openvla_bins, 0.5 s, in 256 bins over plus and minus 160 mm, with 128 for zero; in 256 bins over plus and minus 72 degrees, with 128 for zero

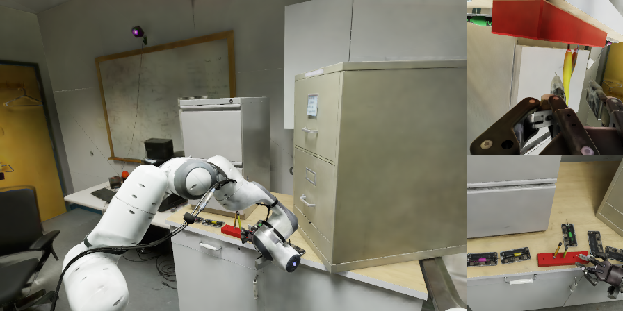R 55 353 1124, -43 -7 90, -89 23 -40, 34. Camera 669, -4 -97 -23

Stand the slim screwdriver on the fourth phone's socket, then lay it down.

114 125 156 123 130 126 97
